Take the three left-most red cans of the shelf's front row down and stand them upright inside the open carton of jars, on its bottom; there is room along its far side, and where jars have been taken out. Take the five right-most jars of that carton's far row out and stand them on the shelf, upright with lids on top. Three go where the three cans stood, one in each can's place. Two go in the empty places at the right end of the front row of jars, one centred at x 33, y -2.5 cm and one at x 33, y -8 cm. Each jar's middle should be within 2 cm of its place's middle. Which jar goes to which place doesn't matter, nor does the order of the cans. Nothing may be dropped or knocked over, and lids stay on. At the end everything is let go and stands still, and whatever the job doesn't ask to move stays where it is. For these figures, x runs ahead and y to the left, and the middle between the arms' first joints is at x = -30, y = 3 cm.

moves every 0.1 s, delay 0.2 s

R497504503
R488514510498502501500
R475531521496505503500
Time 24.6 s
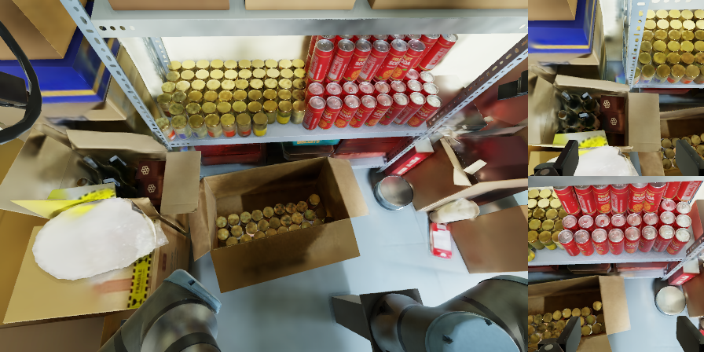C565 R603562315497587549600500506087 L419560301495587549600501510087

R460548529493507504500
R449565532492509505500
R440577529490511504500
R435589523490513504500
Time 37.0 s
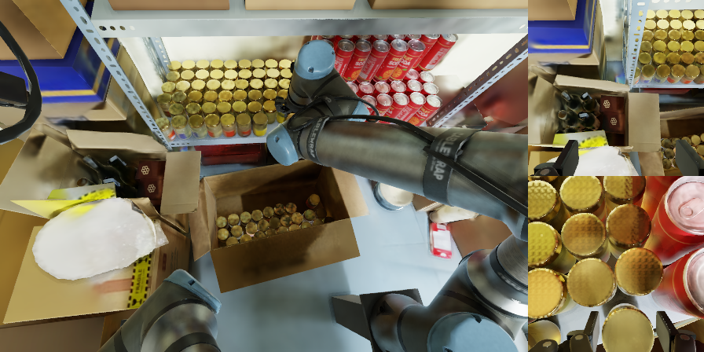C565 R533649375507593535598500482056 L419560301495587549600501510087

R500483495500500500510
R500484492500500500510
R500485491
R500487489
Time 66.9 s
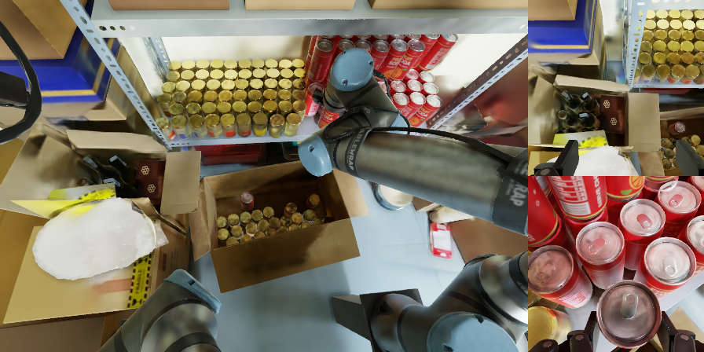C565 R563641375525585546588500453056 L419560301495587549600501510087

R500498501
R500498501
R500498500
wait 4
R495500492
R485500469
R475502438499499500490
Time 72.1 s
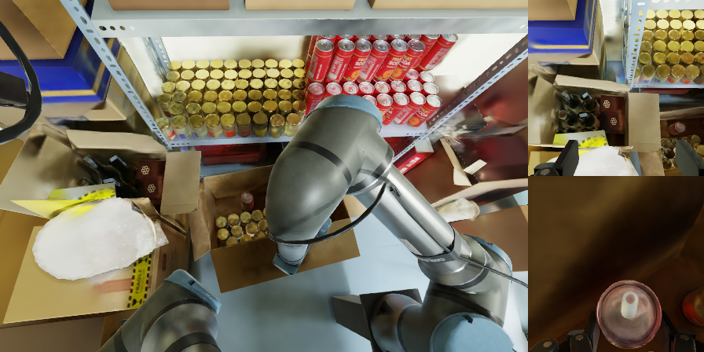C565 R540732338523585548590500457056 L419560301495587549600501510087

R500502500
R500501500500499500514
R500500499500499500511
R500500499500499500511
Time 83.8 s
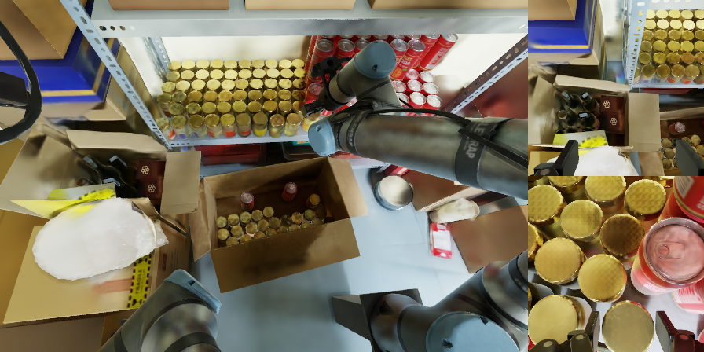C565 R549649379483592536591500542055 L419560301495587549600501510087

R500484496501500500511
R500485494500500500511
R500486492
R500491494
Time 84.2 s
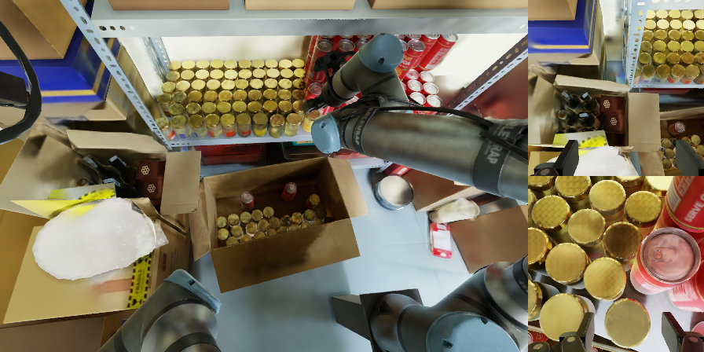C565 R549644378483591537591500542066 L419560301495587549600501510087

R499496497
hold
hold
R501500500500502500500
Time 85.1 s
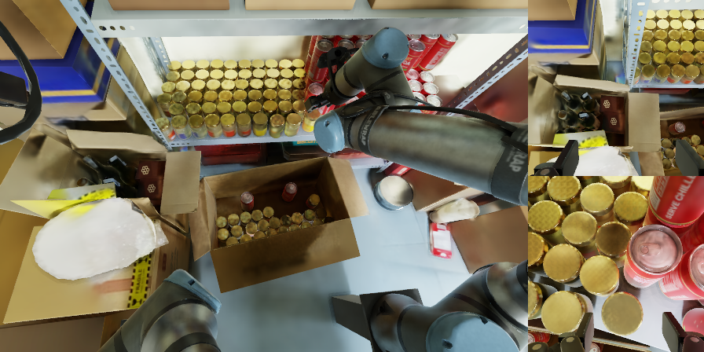C565 R552641377487592538594499533066 L419560301495587549600501510087

R532488502503531498500
R533487502503532498500
R534485501505532499500
R533484501506531499500
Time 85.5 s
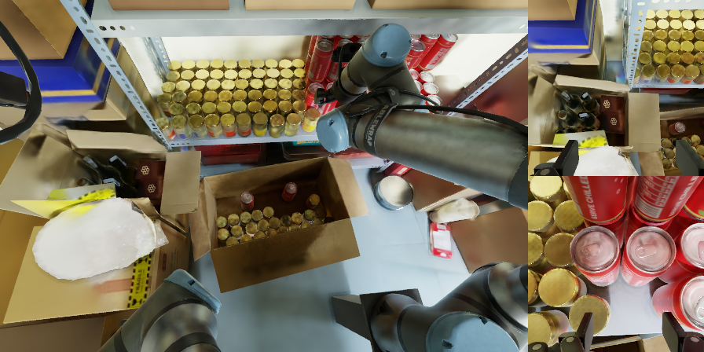C565 R561638378501591540600497504066 L419560301495587549600501510087

R531483500507529499500
R528484500507526499500
R523485500507521499500
R517488500506516500500
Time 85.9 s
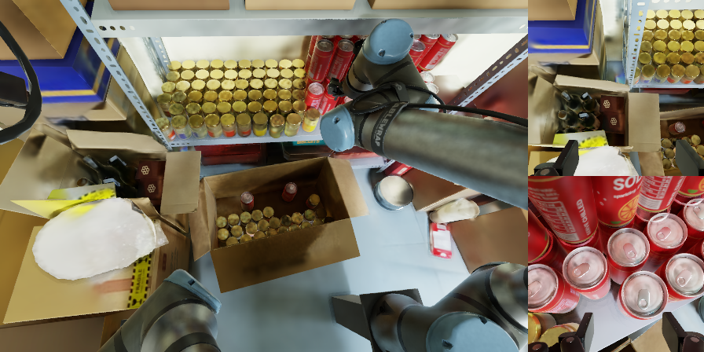C565 R574633378521588543592497461066 L419560301495587549600501510087

R511492500504510500500
R505496500502505500500
R502498500
hold
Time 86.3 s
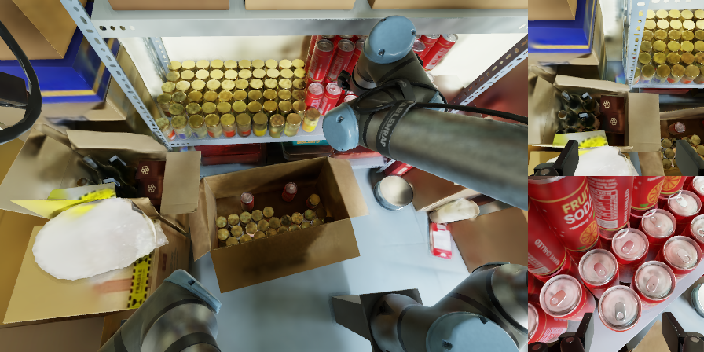C565 R580629378529585544583500444066 L419560301495587549600501510087

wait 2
R499503503
R499507506
R499511508
R500512508
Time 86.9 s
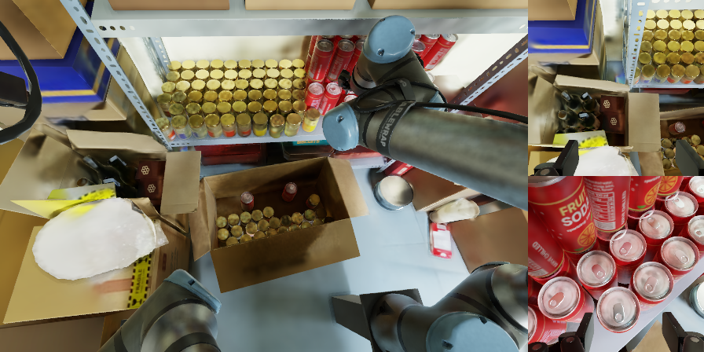C565 R580629378530585544583500444066 L419560301495587549600501510087

R500513507
R500513506
R500515503
R501516502
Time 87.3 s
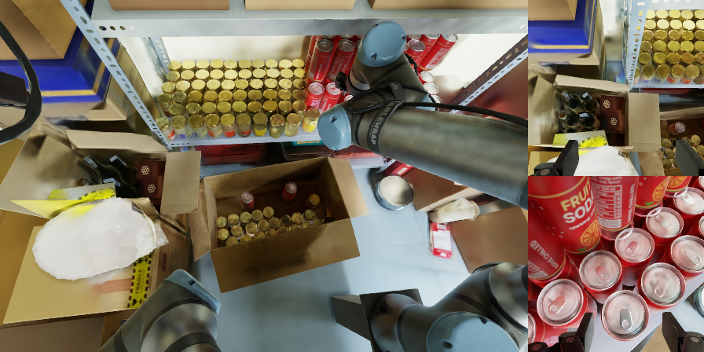C565 R579633381530585544583500444066 L419560301495587549600501510087

R501512500
R501512500
R501512499
R501512499
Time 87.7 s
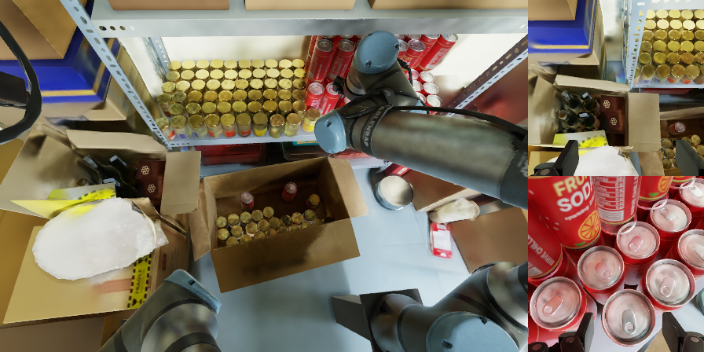C565 R579637382530585544583500444066 L419560301495587549600501510087

R500511499
R500511500
R500513500
R500509500
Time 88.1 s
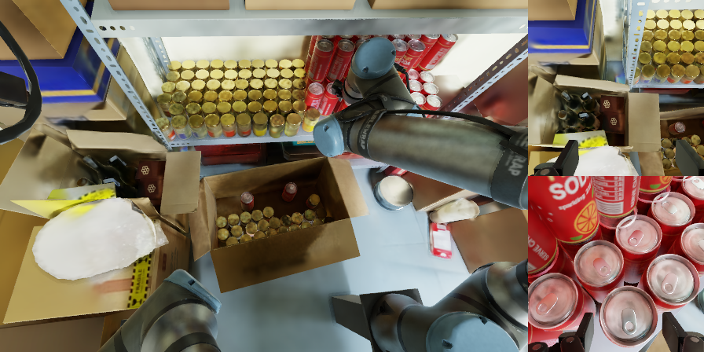C565 R579641381530585544583500444066 L419560301495587549600501510087

R501507499
R501506499
R501506499
R500504500
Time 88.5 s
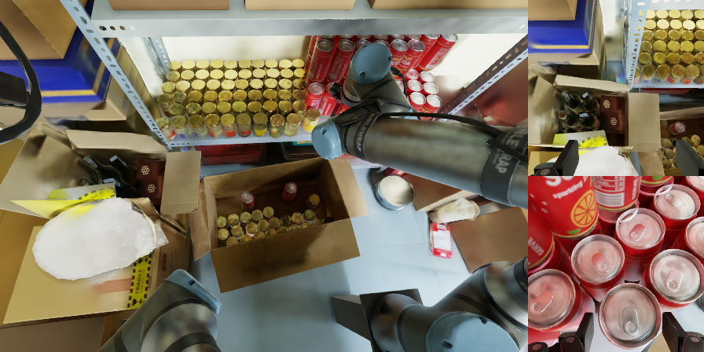C565 R579643381530585544583500444066 L419560301495587549600501510087

R500502500500500500464
R500501500500500500464
R500501500500500500464
R500502500500500500474
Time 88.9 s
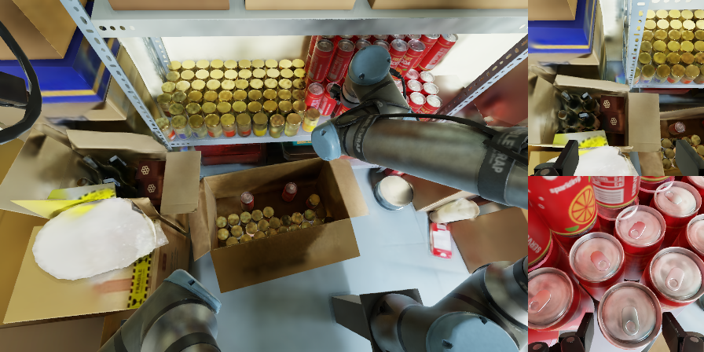C565 R579644381530585544583500444061 L419560301495587549600501510087

R500502500500500500474
R500501499500500500474
R499499497
R496497496
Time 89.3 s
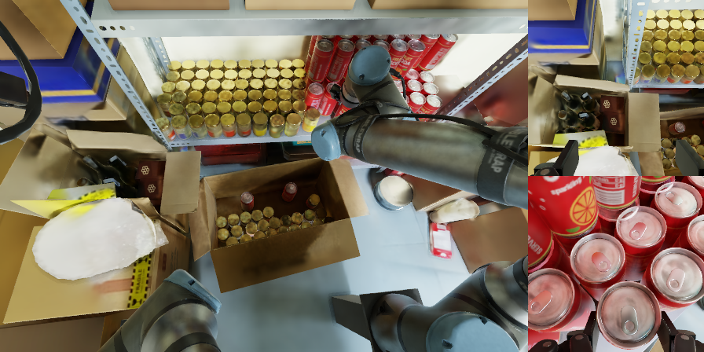C565 R579644382530585544583501444056 L419560301495587549600501510087

R494494494
R492492494
R493490495
R493489496
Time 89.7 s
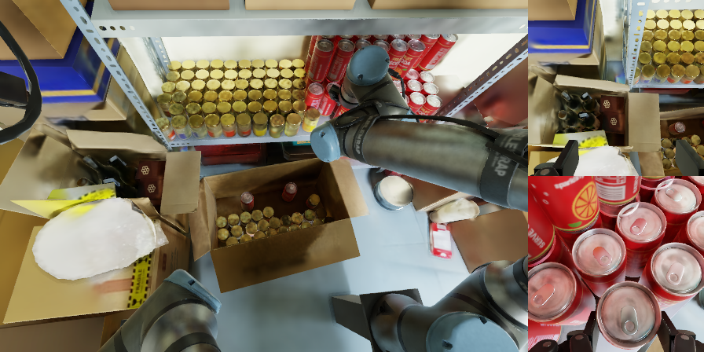C565 R578643380530585544583500444056 L419560301495587549600501510087

R496492498
R497494500
R499497501
R500497501
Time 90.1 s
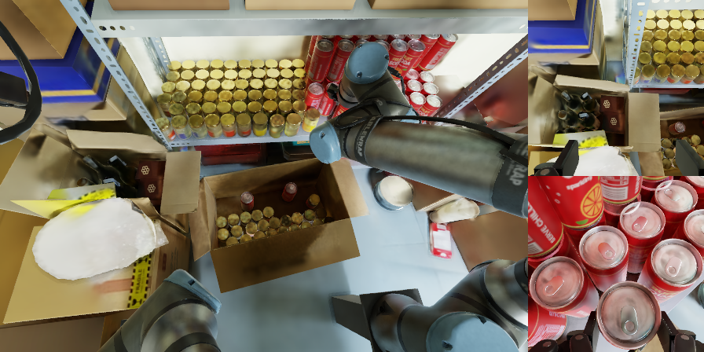C565 R576641379530585544583500444056 L419560301495587549600501510087

R500498500
R500498500
hold
hold
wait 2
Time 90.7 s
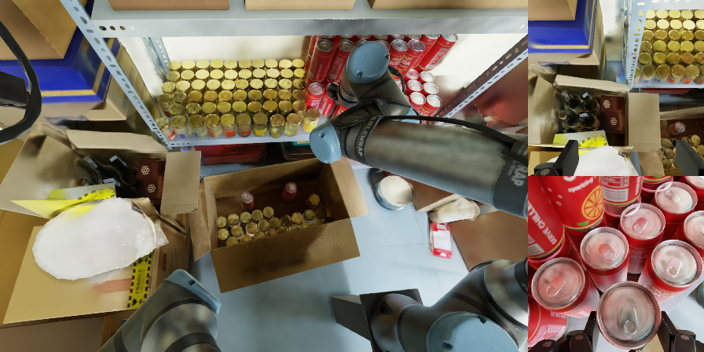C565 R576640379530585544583500444056 L419560301495587549600501510087

R493499493
R475498473499498500490
R455497444498497501490
R443498418498496501490
R445501403499496500490
R456504401500495499490
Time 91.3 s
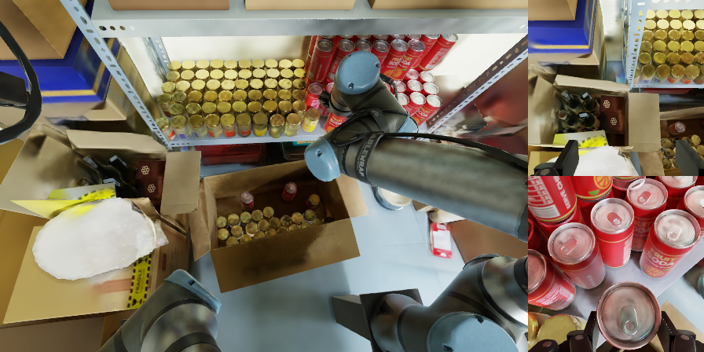C565 R565640366528585544584500446056 L419560301495587549600501510087

R471507410501496499490
R484508429501496500490
R493507454
R498503480
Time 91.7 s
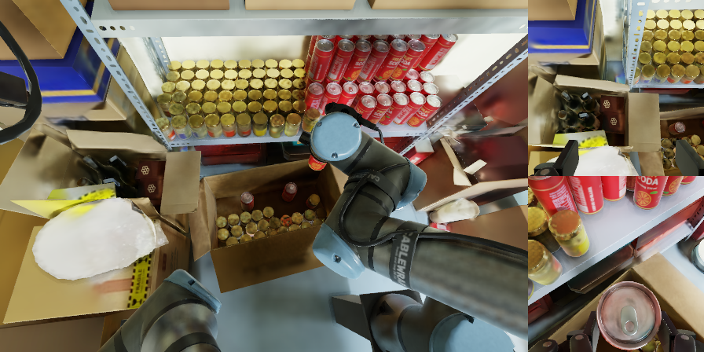C565 R551641332526585545587500450056 L419560301495587549600501510087

R500501495
hold
hold
hold
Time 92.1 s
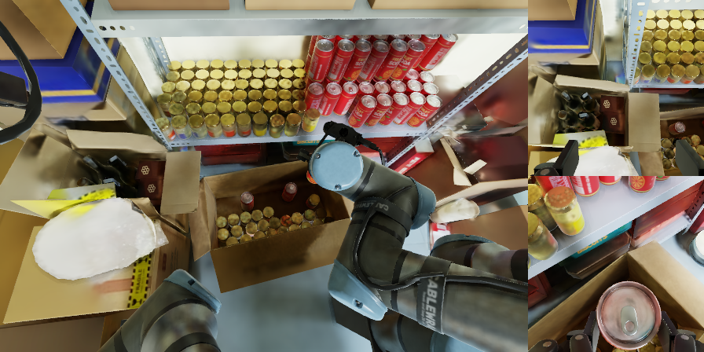C565 R549642324525585546587500452056 L419560301495587549600501510087

R498502501
R492508504
R483517508
R474527512501499500490
R467537515
R464548516500498500490
R462558516
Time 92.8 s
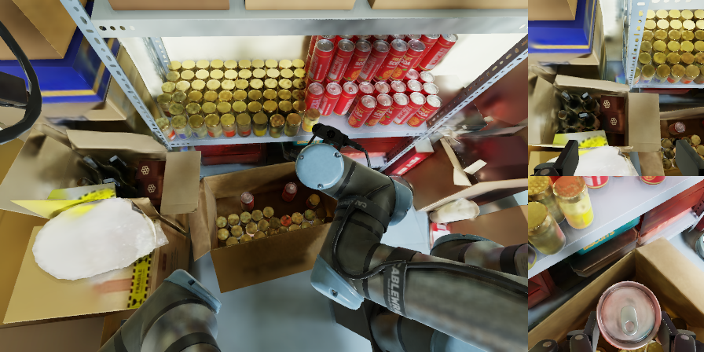C565 R543649327525585546588500452056 L419560301495587549600501510087

R463567515500498500490
R465575513
R471581510500498500490
R477585506
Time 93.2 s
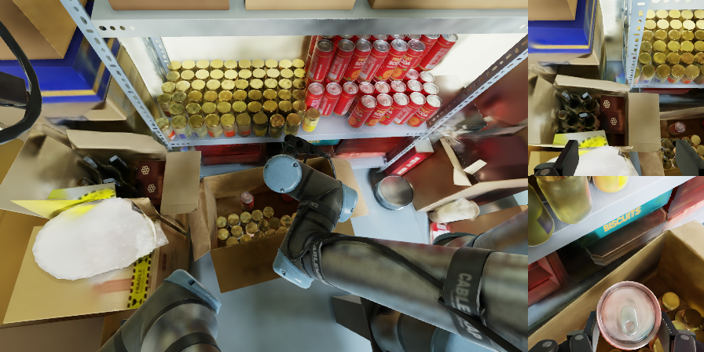C565 R530670333524585547589501454056 L419560301495587549600501510087

R485586502499498499490
R491583499500498499490
R498577496
R502569495500498500490
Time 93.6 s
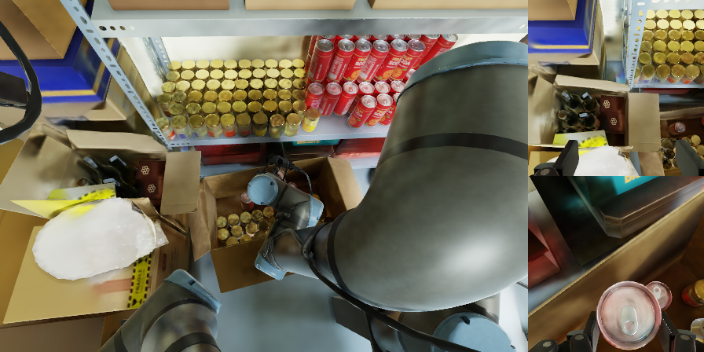C565 R522700336524585547589500455056 L419560301495587549600501510087

R505557494
R505543495
R504527495
R502513498
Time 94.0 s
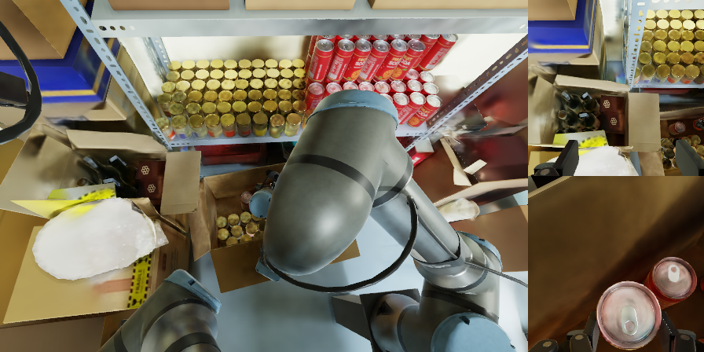C565 R522723334523585548590500457056 L419560301495587549600501510087

R500504498
R500501500
hold
hold
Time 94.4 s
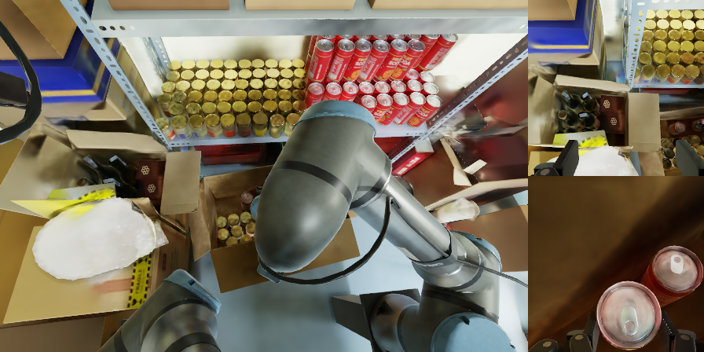C565 R523728333523585548590500457056 L419560301495587549600501510087

R500505499
R501509500
R500512500
R500512500
R500509500
R500506500
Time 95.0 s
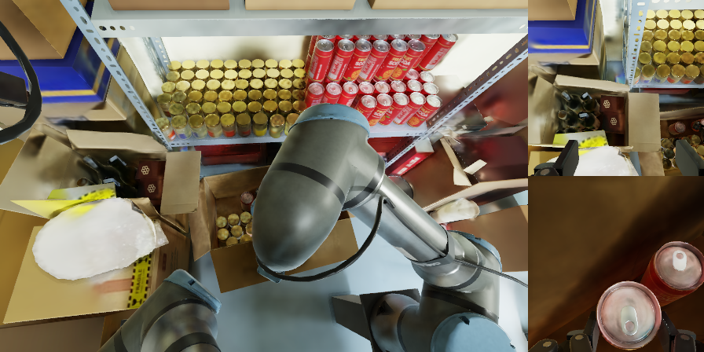C565 R523731333523585548590500457056 L419560301495587549600501510087

R500503500
hold
R500500500500500500514
R500500500500500500510
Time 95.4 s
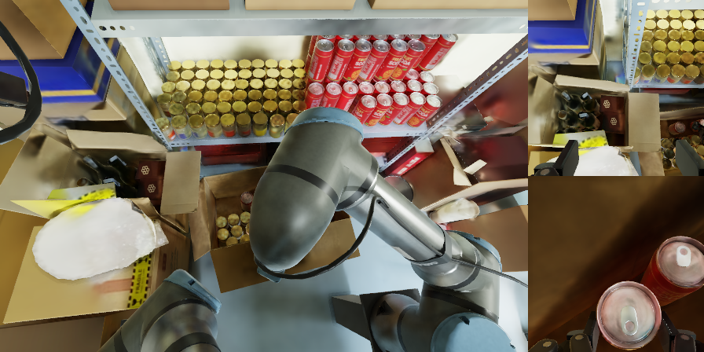C565 R523733333523585548590500457056 L419560301495587549600501510087

R500500500500500500510
R500500500500500500506
R500497500
R500494500
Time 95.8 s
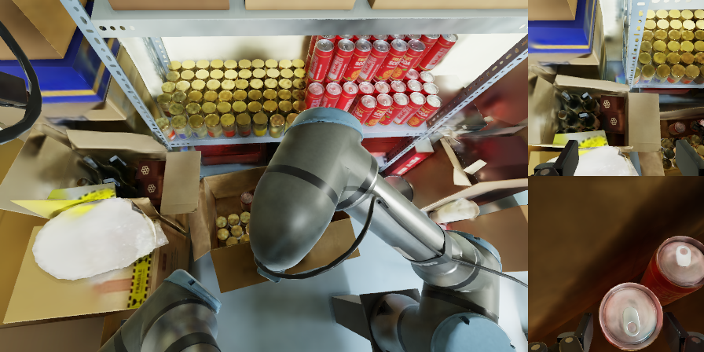C565 R523733333523585548590500457068 L419560301495587549600501510087

R500489500
R500487500
R500485500
R500486500
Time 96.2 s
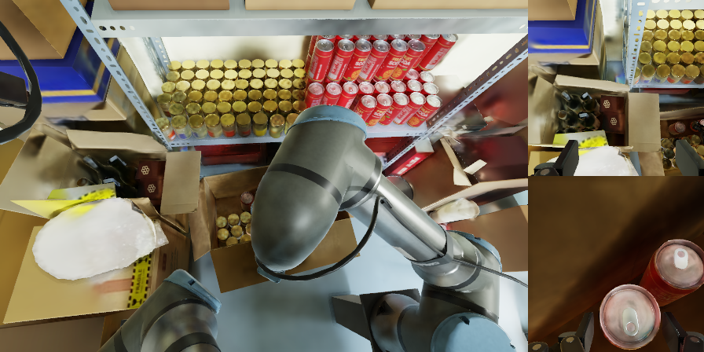C565 R523731333523585548590500457066 L419560301495587549600501510087

R499485500
R500486500
R500485500500500500494
R500486500500500500494
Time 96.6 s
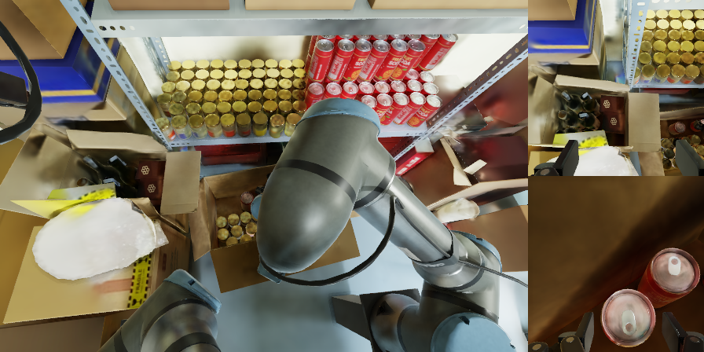C565 R523727333523585548590500457066 L419560301495587549600501510087

R499485500500500500494
R500486500
R500490500
R500495500
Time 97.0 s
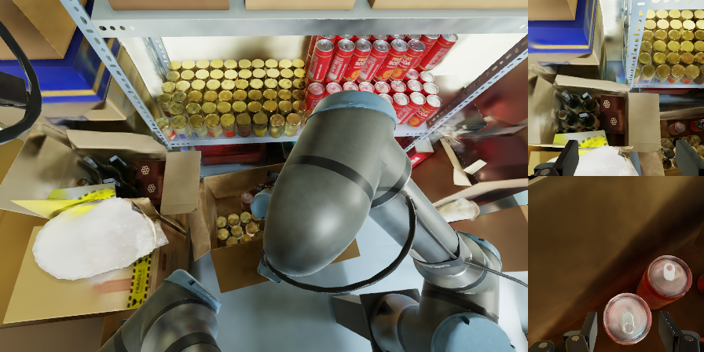C565 R523721333523585548590500457060 L419560301495587549600501510087

hold
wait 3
R506501501500503500500
R524504503499511501500
R548507505499522502500
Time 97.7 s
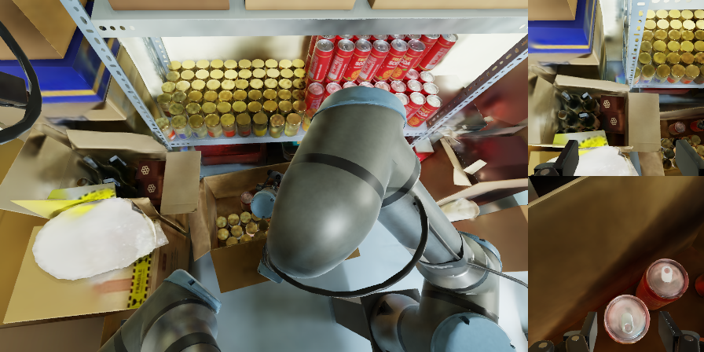C565 R523720333523585548590500457060 L419560301495587549600501510087

R569509503498531502500
R580509500499537501500
R583508495499539500500
R576506491500537500500
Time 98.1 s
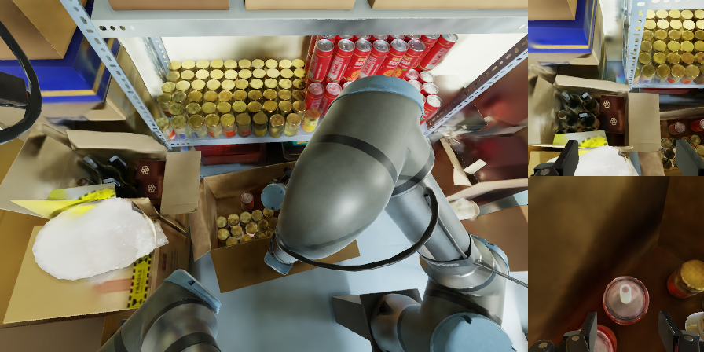C565 R541722334534586538575500434060 L419560301495587549600501510087

R562504489500531499500
R540502491501520499500
R518501495500509500500
R504500498
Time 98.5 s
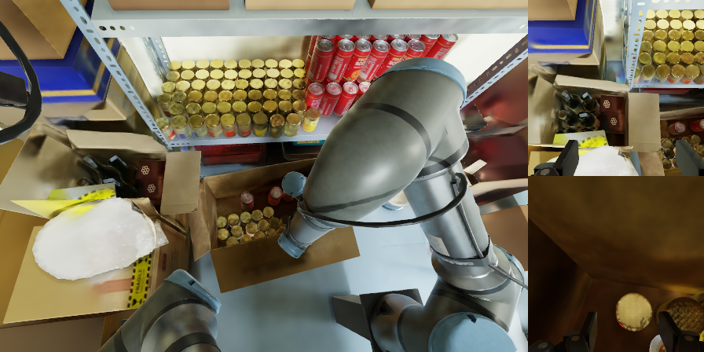C565 R567724331547586520540500408060 L419560301495587549600501510087

R500500500
hold
hold
R500505501500501500500
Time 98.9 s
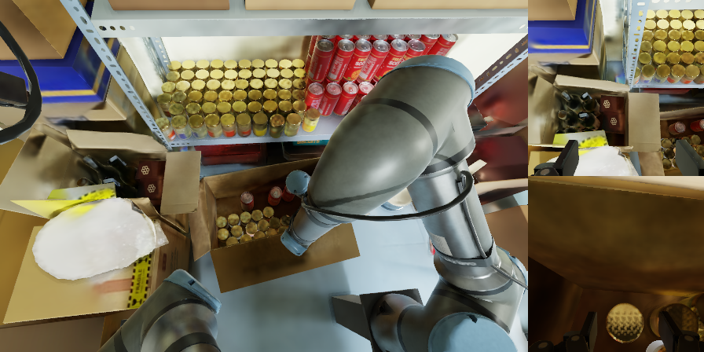C565 R570724330548586518536500407060 L419560301495587549600501510087

R500511501500502500500
R500516500
R501516499
R501516499
R501516499
R501516499
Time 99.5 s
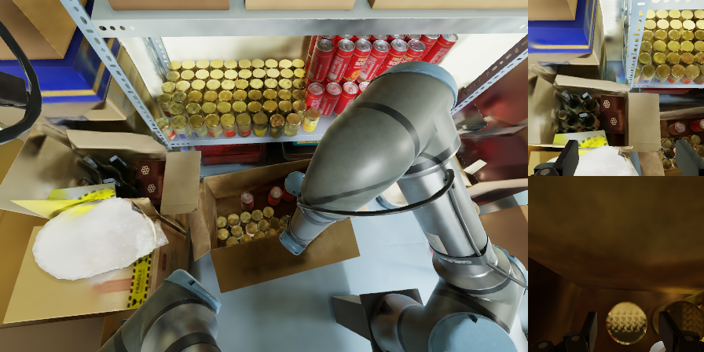C565 R570729331548586517534500406060 L419560301495587549600501510087

R500516499
R500511499
R500510499
R500510499
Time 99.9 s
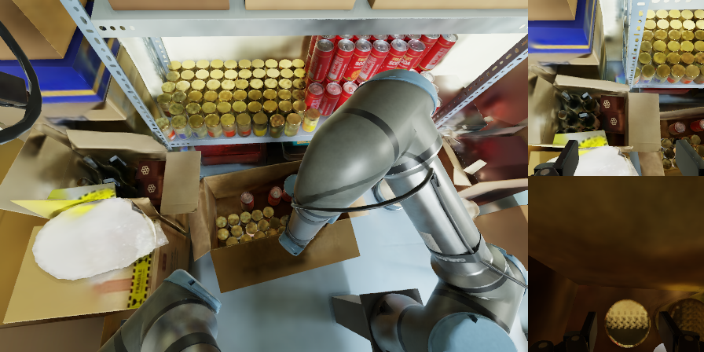C565 R570734331548586517534500406060 L419560301495587549600501510087

R500511499
R501510499
R500509499
R500510499
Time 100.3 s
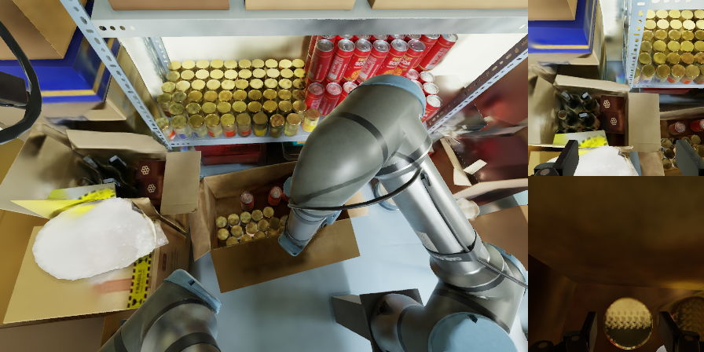C565 R570737331548586517534500406060 L419560301495587549600501510087

R500508500
R500507499
R500506499
R501505499
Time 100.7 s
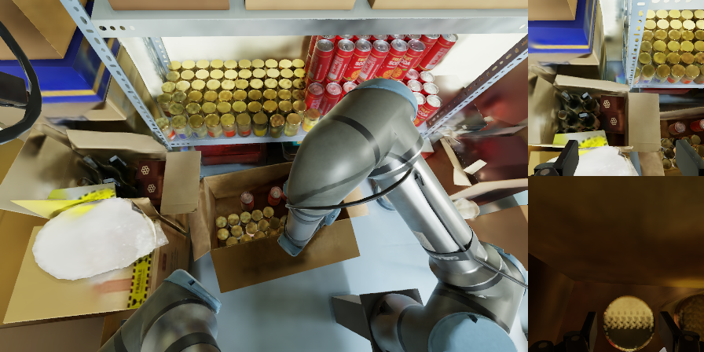C565 R570740331548586517534500406060 L419560301495587549600501510087

R500503499
R500501499500500500469
R501501499500500499469
R501501499500500499469
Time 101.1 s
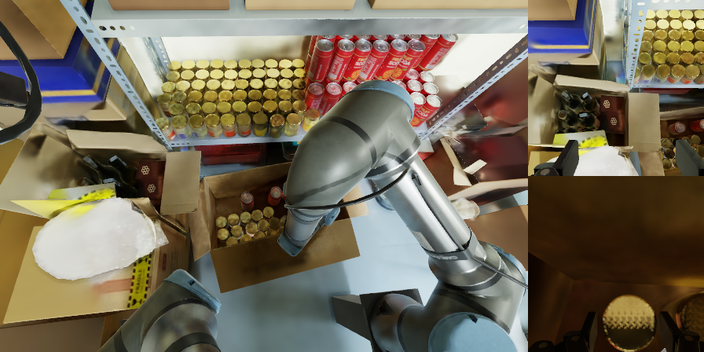C565 R570741331548586517534500406060 L419560301495587549600501510087

R500498499500500500480
R499499500500500500480
R500498499500500500480
R499498500
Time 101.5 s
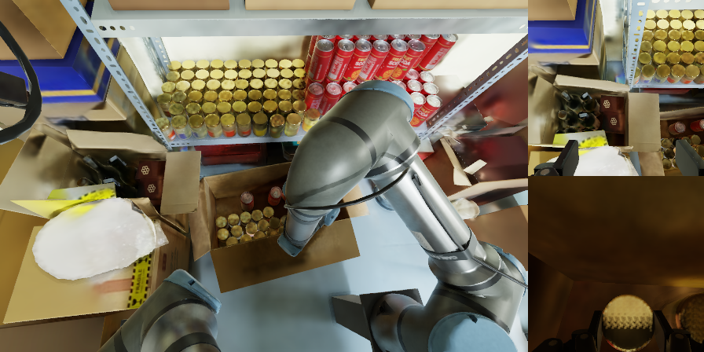C565 R570741331548586518534500406050 L419560301495587549600501510087

R499495501
R498492501
R498490501
R498490501
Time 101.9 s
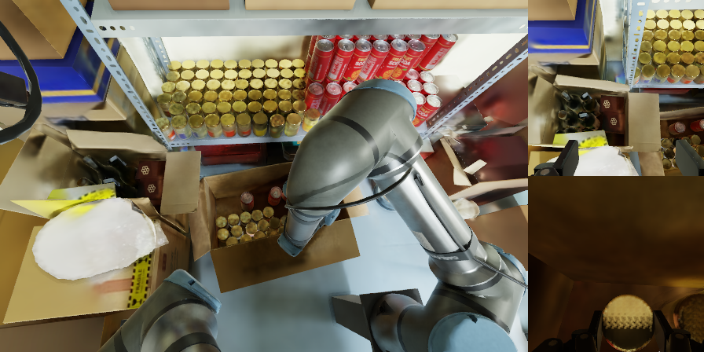C565 R570739331548586517534500406050 L419560301495587549600501510087

R498489501
R499493501
R500497500
hold
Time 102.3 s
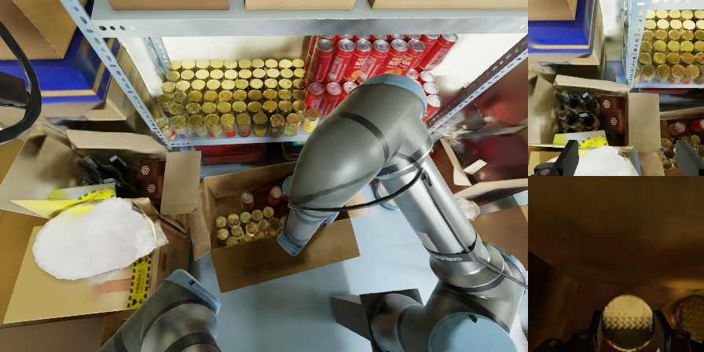C565 R569736331548586517534500406050 L419560301495587549600501510087

hold
R498496502
R494483507500497500490
R489464514499494501490
R485444520499490501490
R484429522499487501490
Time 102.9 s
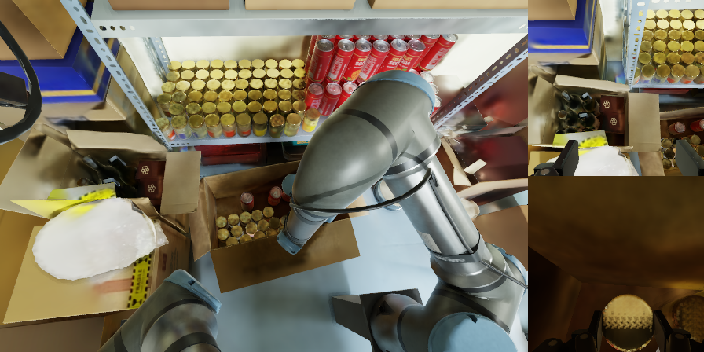C565 R568732332548586518536500407050 L419560301495587549600501510087

R486417522500485501490
R490409520500484501490
R495404516500483501490
R501404511500483500490
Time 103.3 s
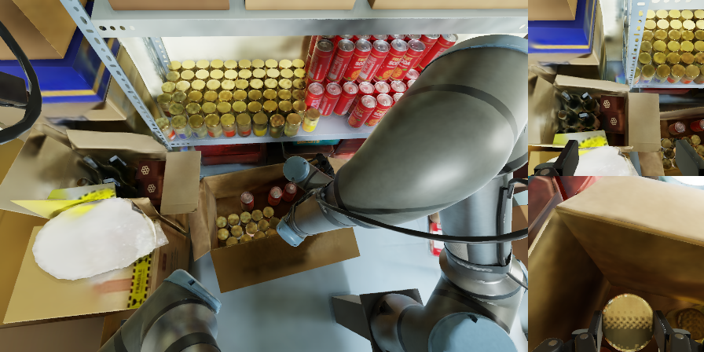C565 R563711339544587524548499412050 L419560301495587549600501510087

R506408505501483500490
R511416501501485499490
R513428496501486499490
R514440495501488499490
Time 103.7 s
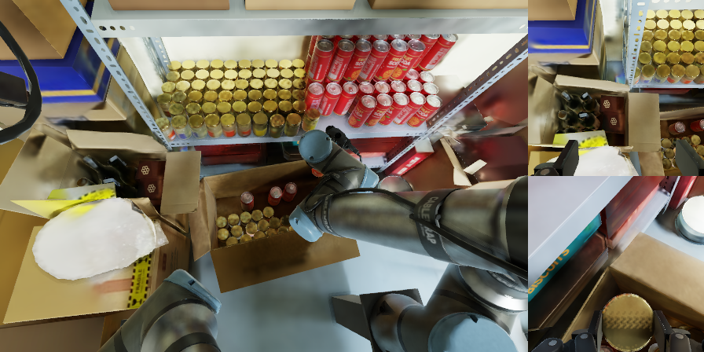C565 R563673344537587534567500426050 L419560301495587549600501510087

R512456494501491499490
R509473496501495499490
R504489498
R501498499
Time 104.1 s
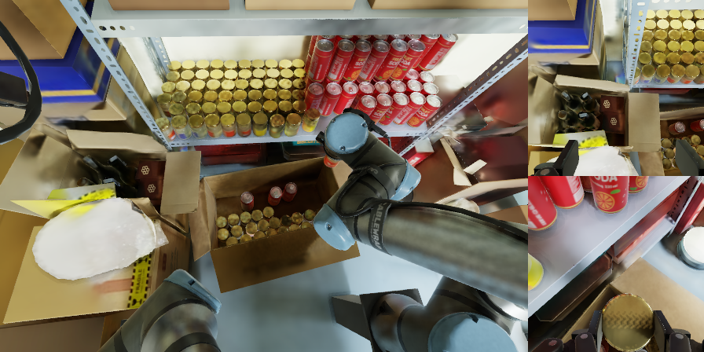C565 R567652342533586540577500436050 L419560301495587549600501510087

hold
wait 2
R501499510499499500490
R504495535499498501490
R511492567499496501490
